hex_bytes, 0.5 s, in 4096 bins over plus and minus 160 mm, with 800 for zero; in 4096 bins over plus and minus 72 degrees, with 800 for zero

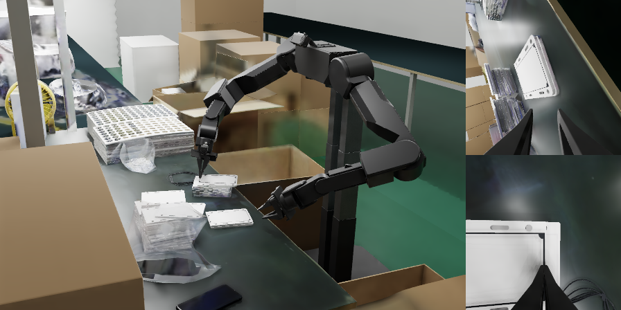R -122 774 1896, -16 88 -44, -99 -16 4, 1. L 99 784 1598, -76 56 33, 51 83 -22, 27. Camera 836, 0 34 94, 100 0 0

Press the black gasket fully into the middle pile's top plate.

8047F37F7800800800FFF800800800800800800B67
